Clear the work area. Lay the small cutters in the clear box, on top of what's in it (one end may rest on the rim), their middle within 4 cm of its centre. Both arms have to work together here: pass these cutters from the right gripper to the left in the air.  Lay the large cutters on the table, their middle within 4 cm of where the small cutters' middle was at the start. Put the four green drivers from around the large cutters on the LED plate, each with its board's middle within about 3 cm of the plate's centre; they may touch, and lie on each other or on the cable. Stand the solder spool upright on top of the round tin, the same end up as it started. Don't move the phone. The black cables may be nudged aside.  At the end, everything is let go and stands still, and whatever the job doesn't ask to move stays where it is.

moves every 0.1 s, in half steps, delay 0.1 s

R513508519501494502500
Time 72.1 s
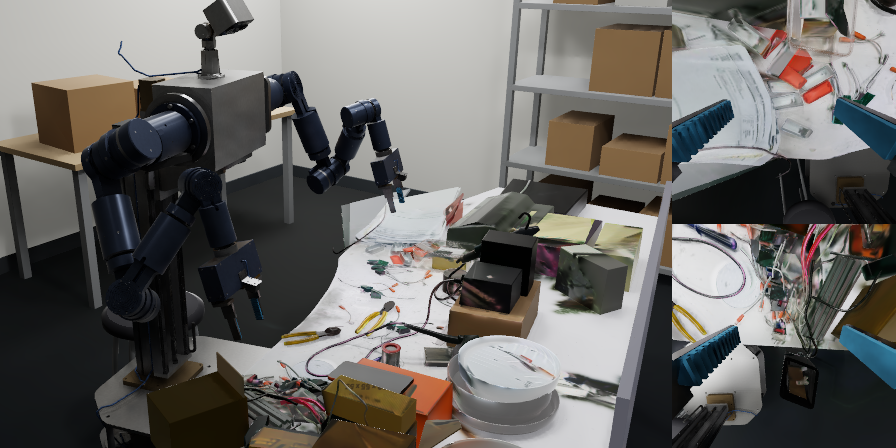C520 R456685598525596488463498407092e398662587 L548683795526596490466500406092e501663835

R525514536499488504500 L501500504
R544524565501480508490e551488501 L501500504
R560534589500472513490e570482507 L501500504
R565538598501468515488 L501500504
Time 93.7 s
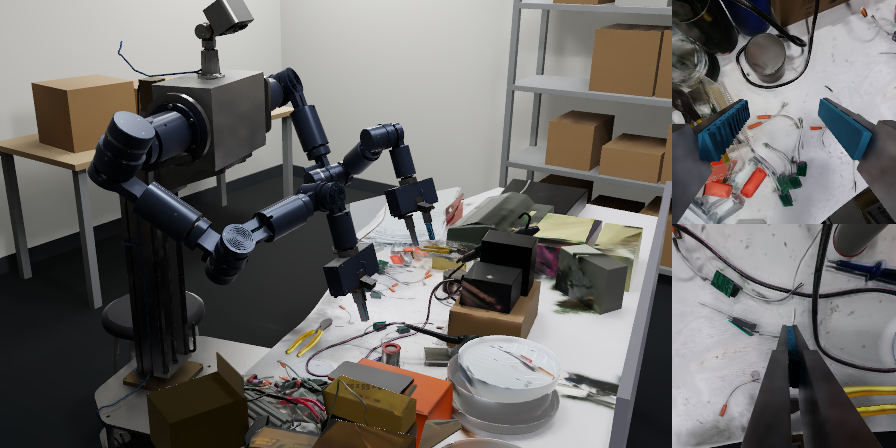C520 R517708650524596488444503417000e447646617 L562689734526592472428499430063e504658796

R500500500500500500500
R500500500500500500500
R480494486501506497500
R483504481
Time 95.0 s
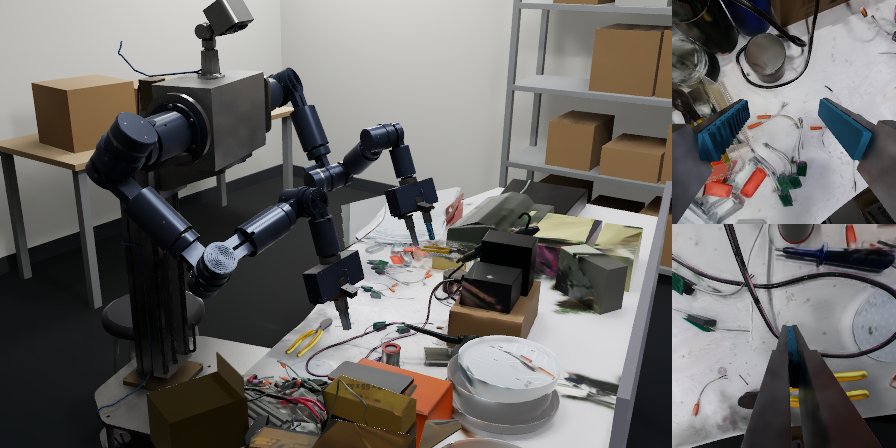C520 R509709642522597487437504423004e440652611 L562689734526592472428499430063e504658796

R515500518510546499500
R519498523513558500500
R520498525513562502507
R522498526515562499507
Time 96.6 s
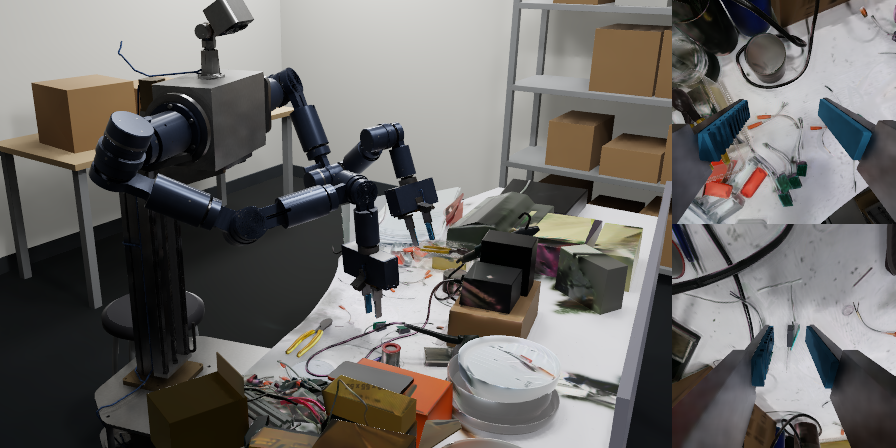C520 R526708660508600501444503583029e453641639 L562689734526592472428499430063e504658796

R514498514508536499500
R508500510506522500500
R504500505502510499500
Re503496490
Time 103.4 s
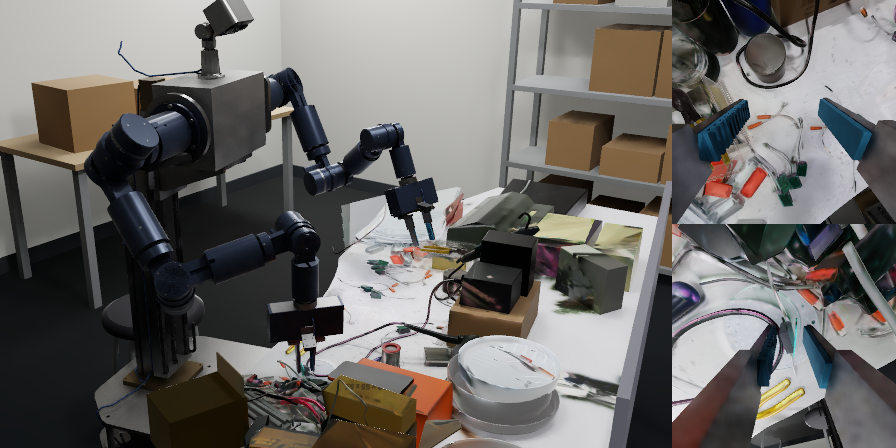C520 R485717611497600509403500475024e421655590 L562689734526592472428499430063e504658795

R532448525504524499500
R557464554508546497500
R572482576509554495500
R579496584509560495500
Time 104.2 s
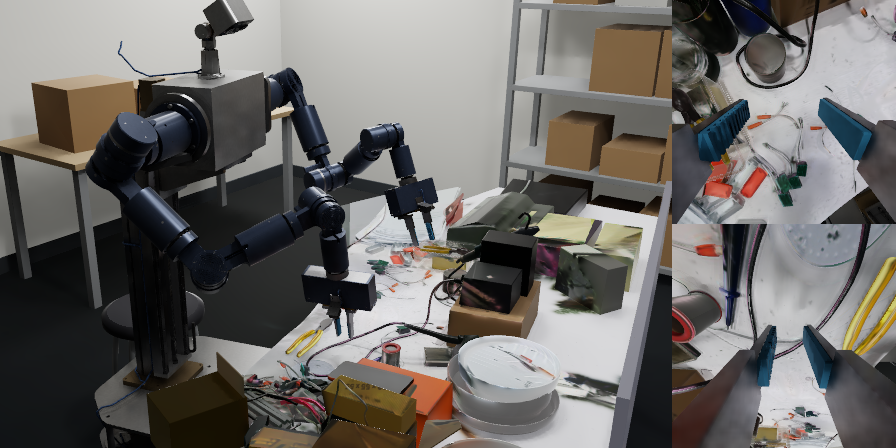C520 R510708635511598516411503545024e437654608 L562689734526592472428499430063e504658795

R587498584509562495506e539492586
R590498580511562494506e540482588
R588498573509556495509
R582496564507552495507
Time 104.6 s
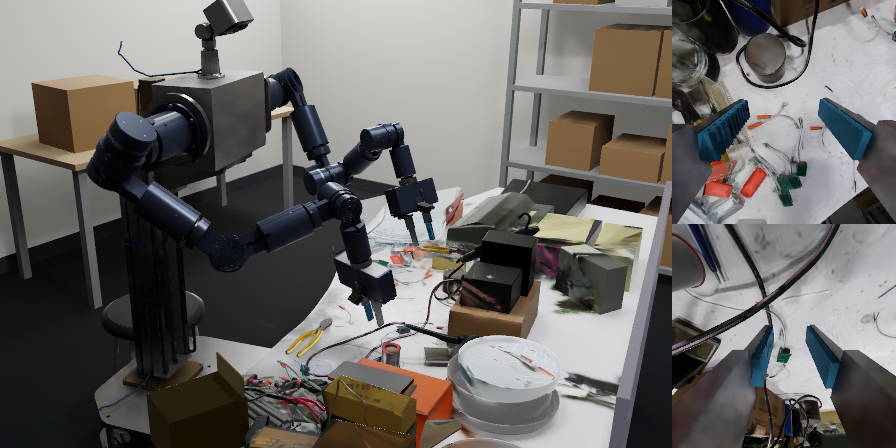C520 R528708652522596515442501582032e445651624 L562689734526592472428499430063e504658795

R562496548505538496505
R542496534503524497500
R522498515501512497500
R506498506
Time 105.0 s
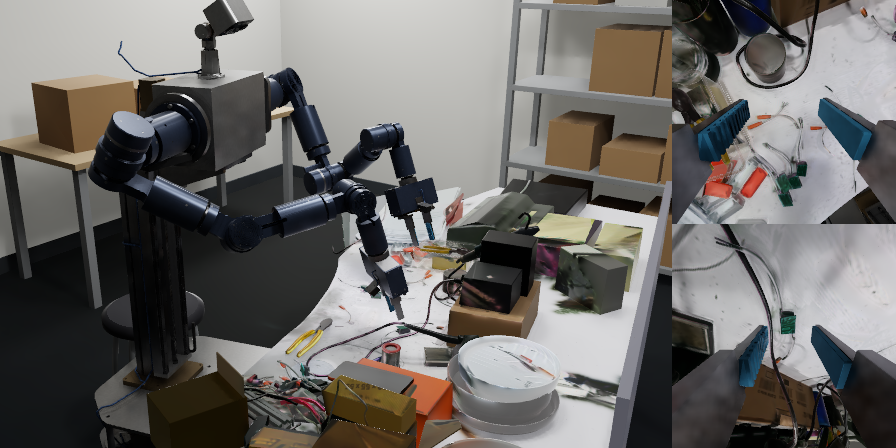C520 R540708660528595512465499594039e451645634 L562689734526592472428499430063e504658795

hold
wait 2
R504524501501496502500
R508548499499492504500
R510550503
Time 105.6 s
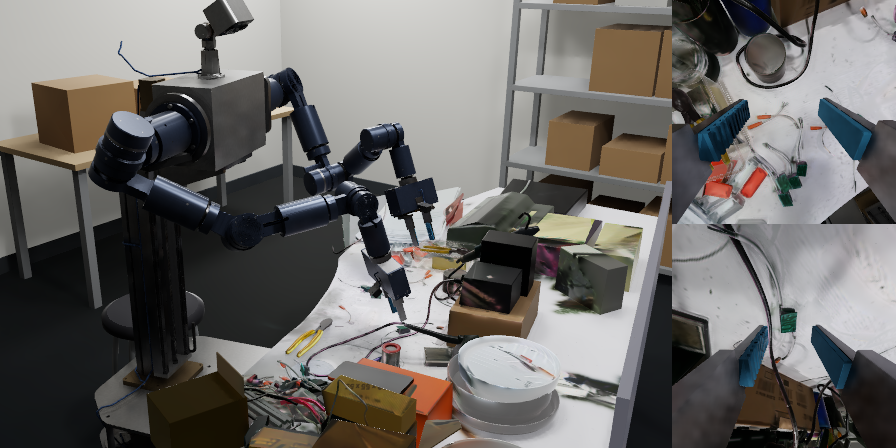C520 R541711660527595512464499593039e452643636 L562689734526592472428499430063e504658795

R513542508
R508524504500500500461
R503504501500500500461
R500500500500500500478
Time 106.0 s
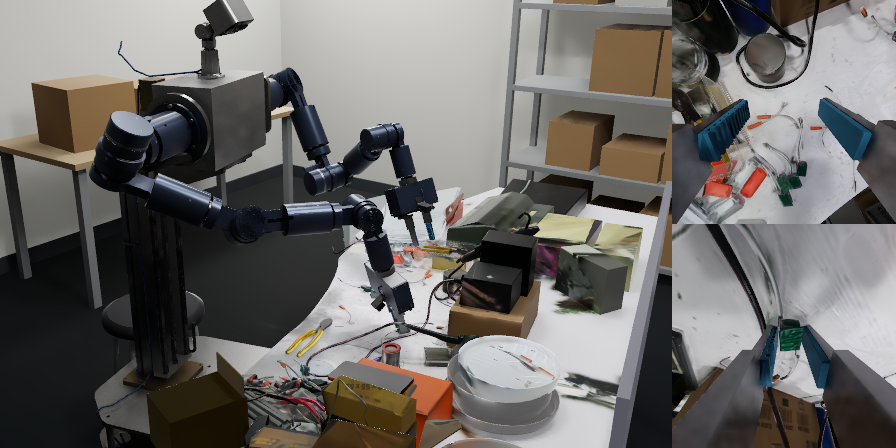C520 R543719661526596512463499593021e453641639 L562689734526592472428499430063e504658795

R501500502500500500481
R501500502500500500481
R500500500500500500481
hold
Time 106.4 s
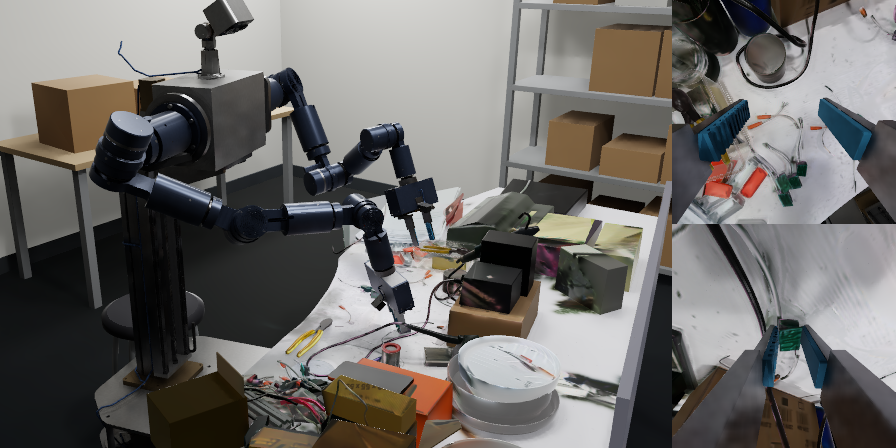C520 R543719661526596512463499593020e453641638 L562689734526592472428499430063e504658795

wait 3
R497472499
R495444498
R461450474499502498490
R425466450500506500490
R397494426499508503490
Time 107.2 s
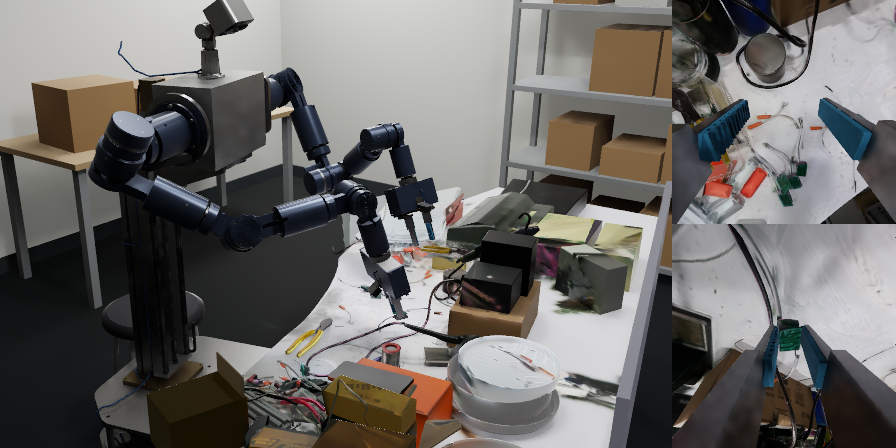C520 R538708658528595512463499593020e449646633 L562689734526592472428499430063e504658795

R393500421500508500490
R393506415500508500490
R396504412500508500490
R399502409499510503490
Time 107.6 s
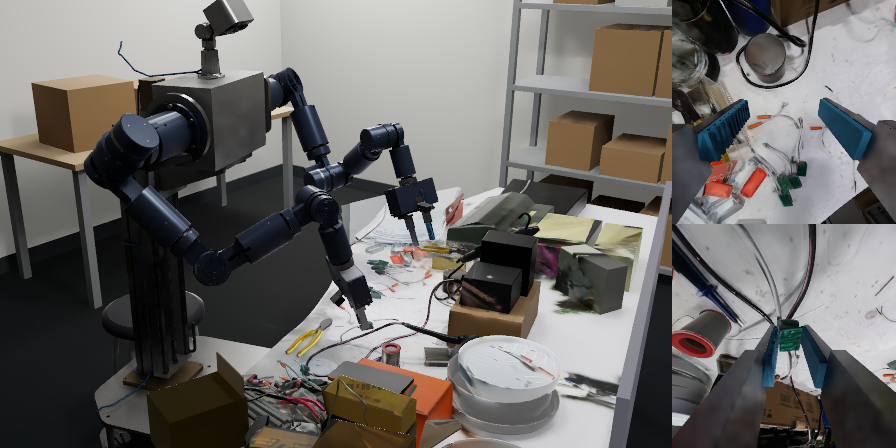C520 R516707642529595511468499595020e432661620 L562689734526592472428499430063e504658795

R402502405499510503490
R417504415500508500490
R427506426500506500490
R452524454
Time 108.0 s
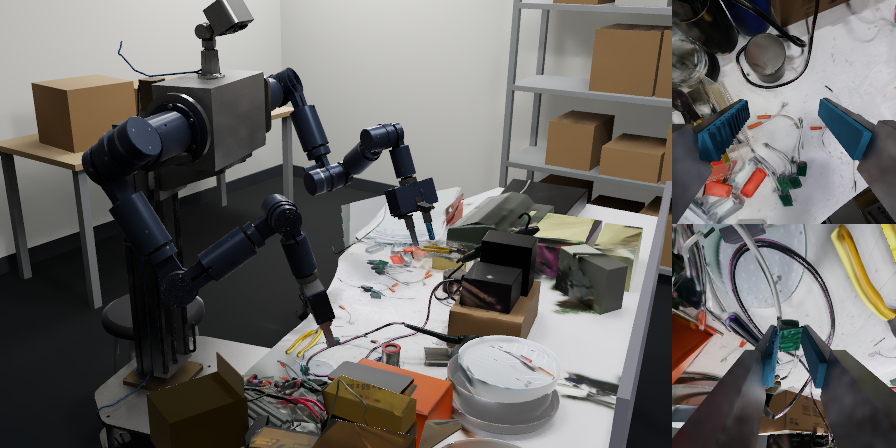C520 R497708623529595508474499597020e416668611 L562689734526592472428499430063e504658795

R474540475
R488544491
R494542500
R496524501500502500514
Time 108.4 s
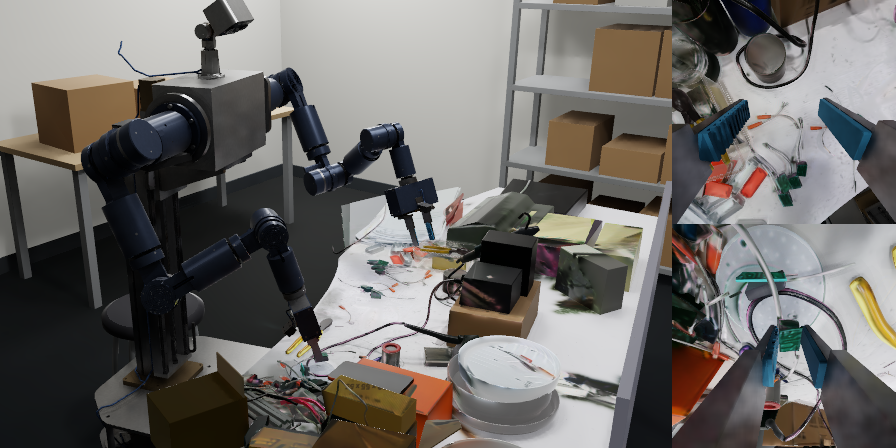C520 R492715619529595508475499597020e408671608 L562689734526592472428499430063e504658795

R498506501500502500506
hold
hold
hold
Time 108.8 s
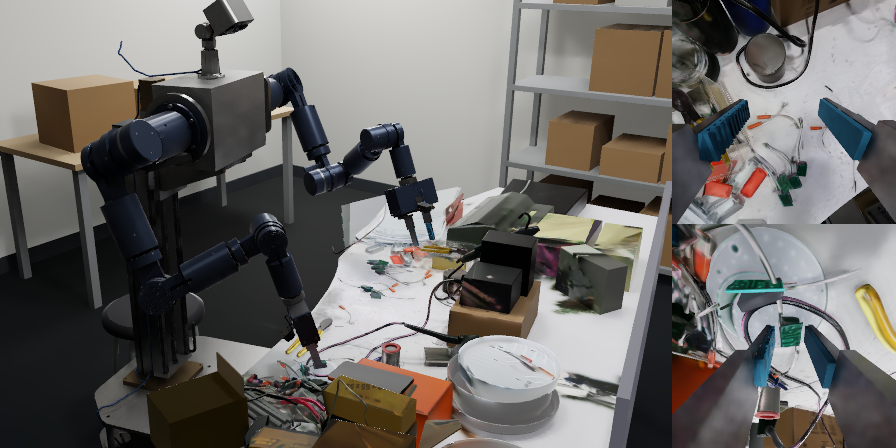C520 R491717619528596508476499597027e406671609 L562689734526592472428499430063e504658795

hold
hold
hold
hold
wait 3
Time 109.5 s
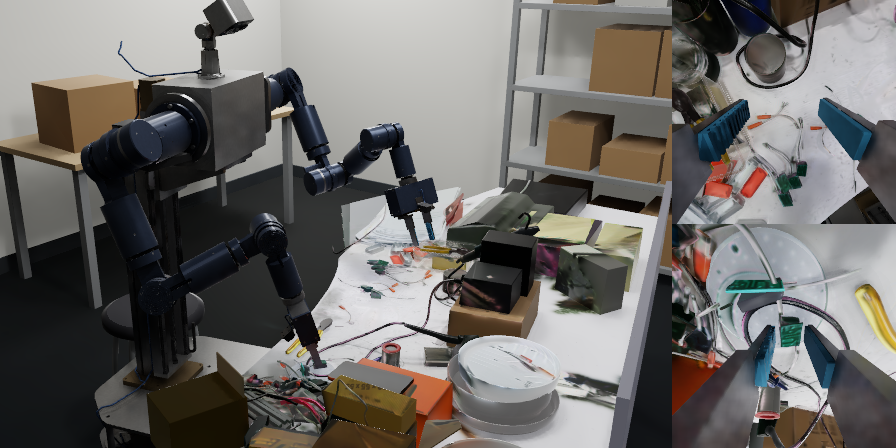C520 R491717619528596508476499597026e406671609 L562689734526592472428499430063e504658795

hold
hold
R493474498
R484446497
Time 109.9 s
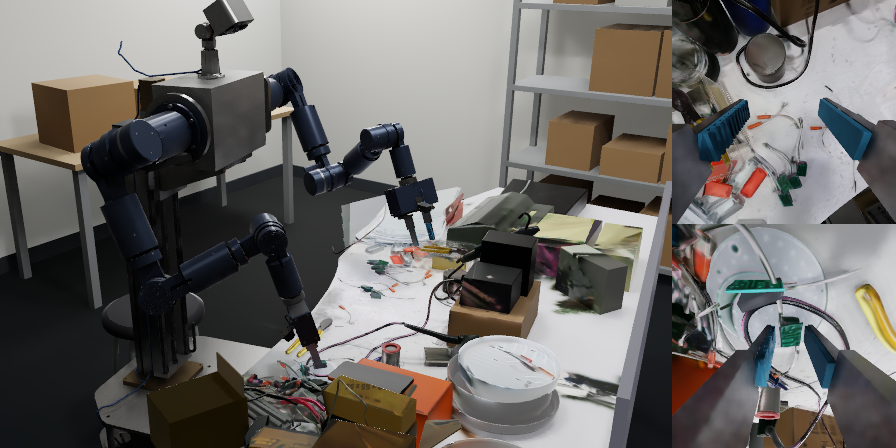C520 R491716619528596508476499597026e407671609 L562689734526592472428499430063e504658795

R500450540500494500500
R517466583499486498500
R532482612501482497505
R537494623501482497505
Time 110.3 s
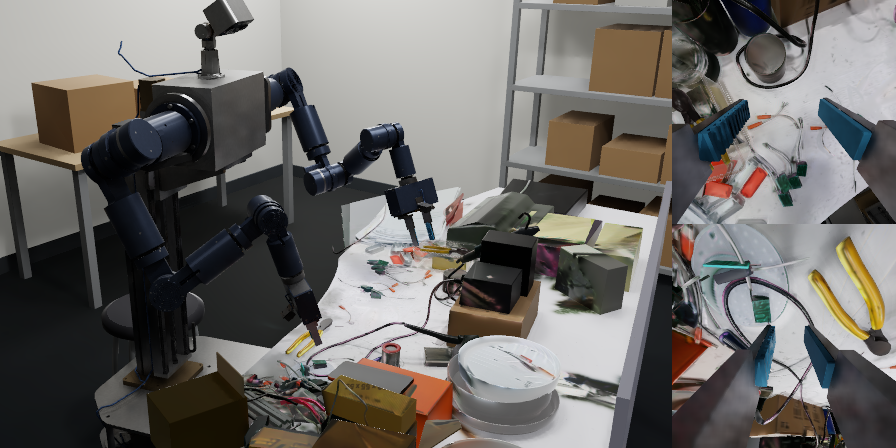C520 R492708630528595510470499595028e412670613 L562689734526592472428499430063e504658795

R541500626499482498505
R541500626499482498500
R539498626501482497505e541488574
R539500626501482496500e540484575
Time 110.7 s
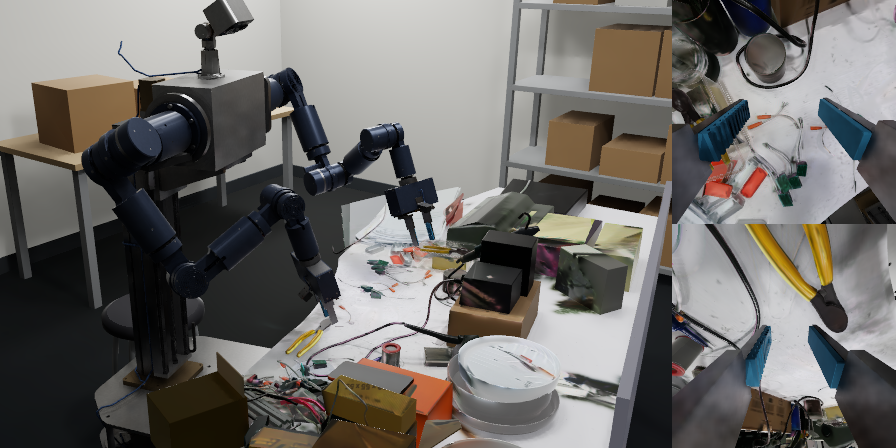C520 R500708657528595514457499590035e422668626 L562689734526592472428499430063e504658795

R539500626499480496505
R541498626499480498500
R541498626501482497500
R539498626501482497500
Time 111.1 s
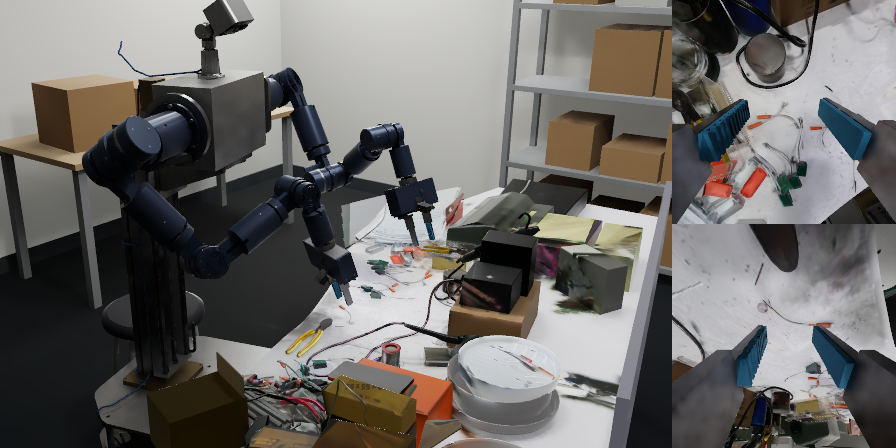C520 R509709683528595517445501584041e431663640 L562689734526592472428499430063e504658795

R538498624499482498507
R537498623499482498507
R533498603501484497500e545440543
R526496584501488497500e539442533
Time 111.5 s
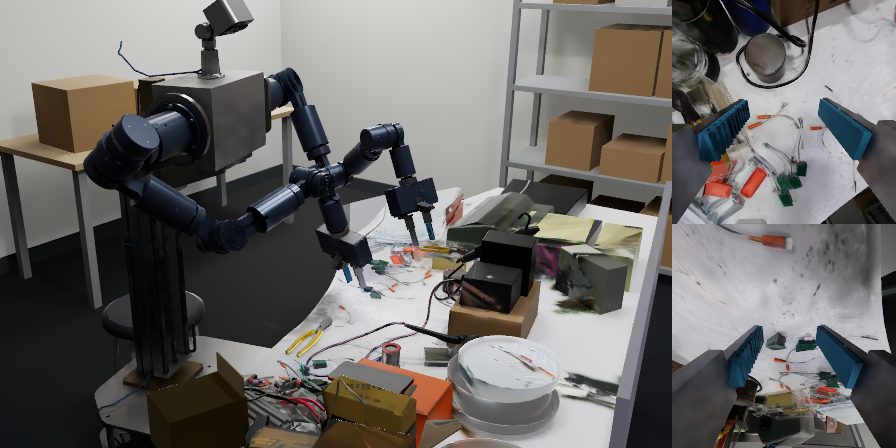C520 R516709709526594521435501576048e440652654 L562689734526592472428499430063e504658795

R519498553499492498500
R511496536
R504500516
R500498506e508494493
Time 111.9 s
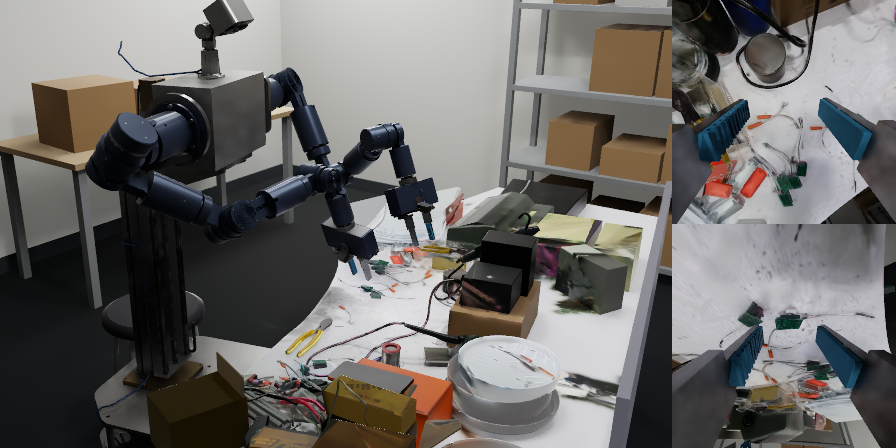C520 R520709719526594522432502573048e445644659 L562689734526592472428499430063e504658795

Re509496488
hold
hold
hold
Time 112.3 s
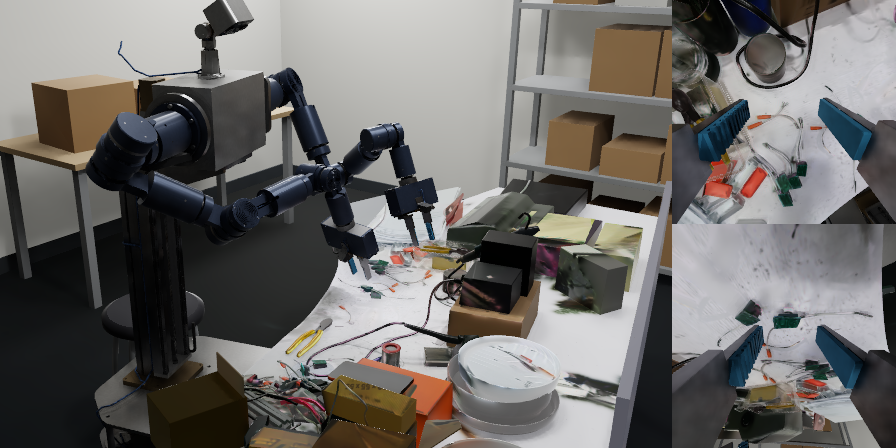C520 R520709719526594522432502573048e446643659 L562689734526592472428499430063e504658795

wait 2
R508524504500498500495
R516548509500498500495
R515552512
R514546510
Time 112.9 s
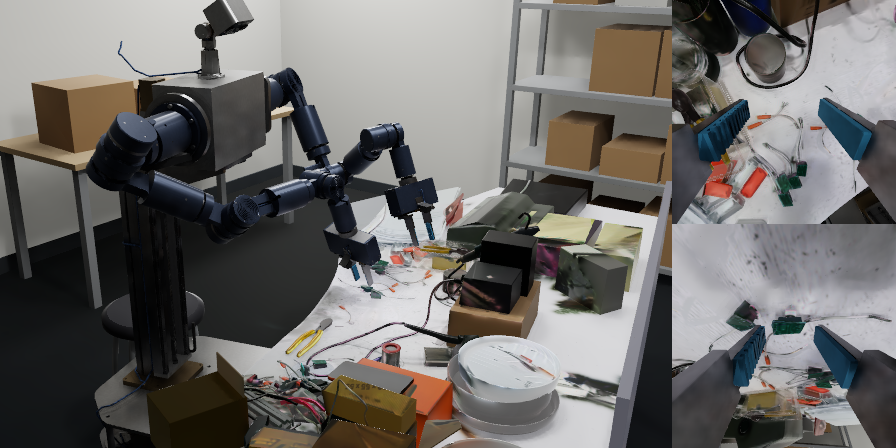C520 R522715721526594522431502572044e447642660 L562689734526592472428499430063e504658795

R510524505500500500460
R504504501500502500460
R500498500500500500467
R499500498500500500467
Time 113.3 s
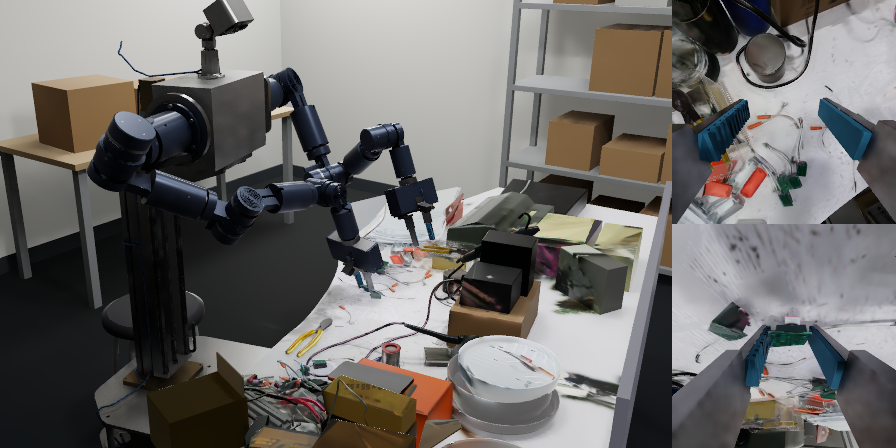C520 R523719722526594522431502573034e449638661 L562689734526592472428499430063e504658795

R499500498500500500467
hold
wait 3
R500474500
R500448500
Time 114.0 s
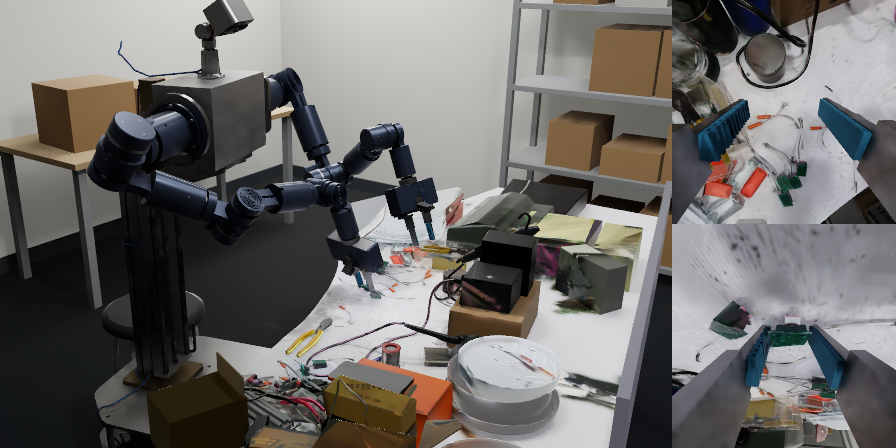C520 R523718722526594522431502572034e449638659 L562689734526592472428499430063e504658795

R493448462499490498490
R484456425499480498490
R479482388498474501490
R474496380500470500490
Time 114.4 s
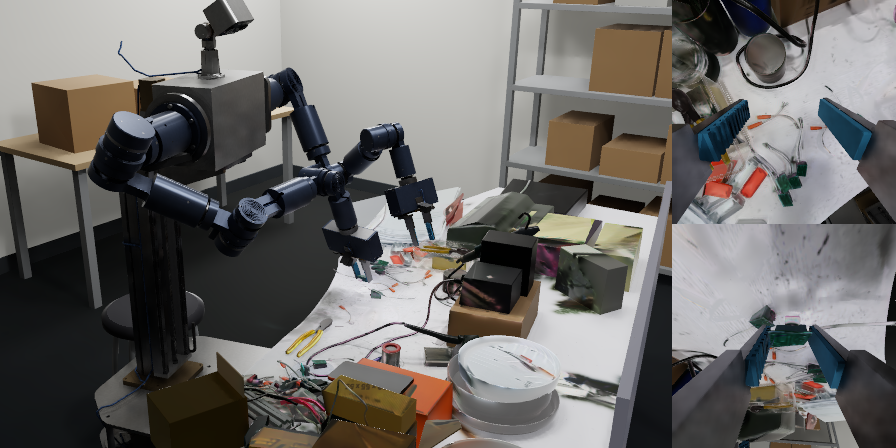C520 R521708712524594525424503564034e451641644 L562689734526592472428499430063e504658795

R471502372500470500490
R470504375500470500490
R470502375501470502490
R470502375501468502490
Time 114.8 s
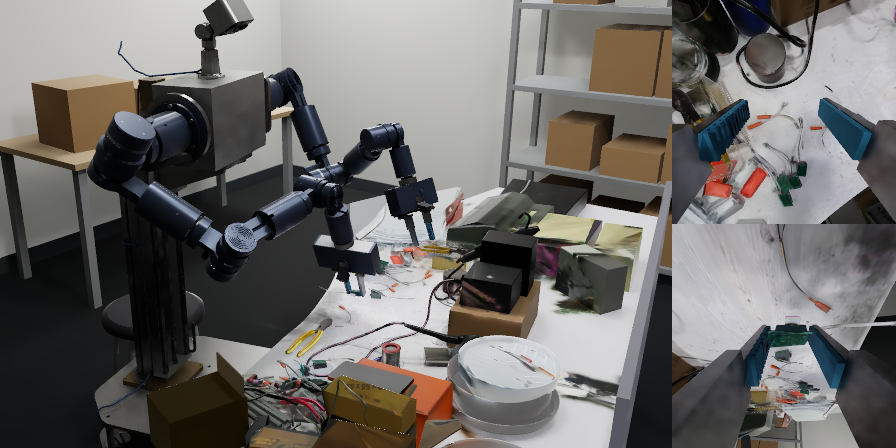C520 R514708686518594530410503544034e447646620 L562689734526592472428499430063e504658795

R471502377500468500490
R470500375500470500490
R468500375500470500490e463500432
R469500377500470500490e464498441
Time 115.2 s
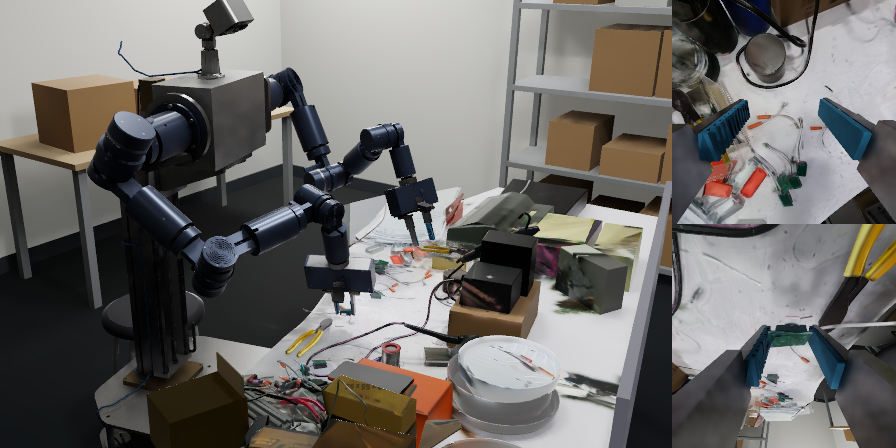C520 R508708660510594533402503520034e440646601 L562689734526592472428499430063e504658795

R469500377499470503490
R471500377499470503490
R472500380500470500490
R472500385500472500490
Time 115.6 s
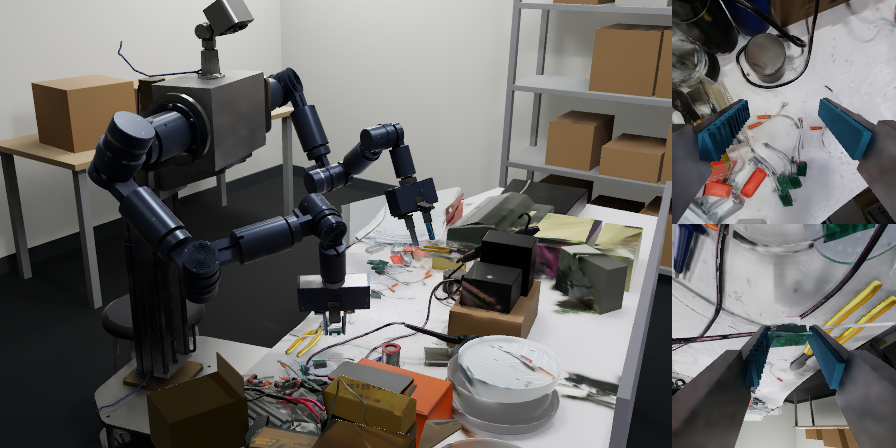C520 R501709635500594534400502495034e434644590 L562689734526592472428499430063e504658795

R476498404500478500490e486492478
R481498424500482500490e492496488
R487500452500488500490
R494500470500494500490
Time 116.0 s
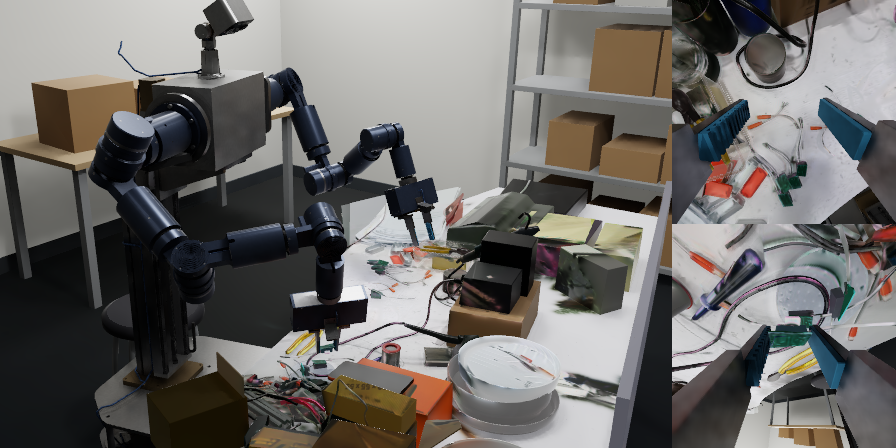C520 R496709616495594534402503478034e431641584 L562689734526592472428499430063e504658795

R497500486
R499500496
hold
hold
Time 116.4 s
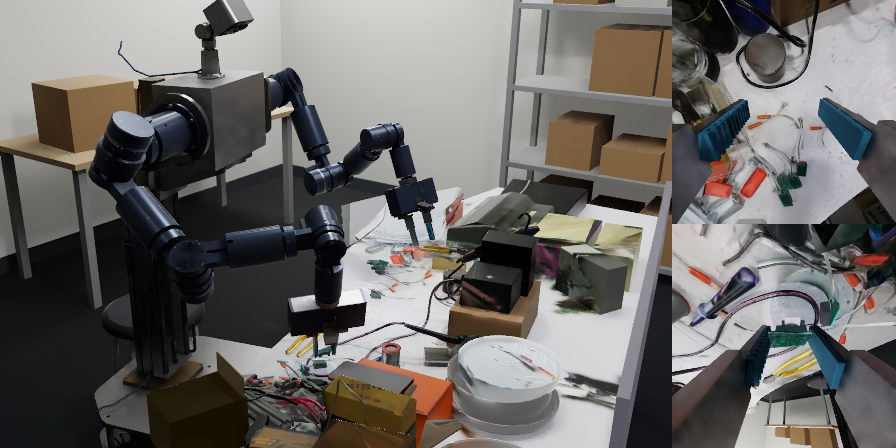C520 R495709614495594534403503476034e431641583 L562689734526592472428499430063e504658795

R498520501
R496538501
R494540502
R493534505
R495518504500500500514
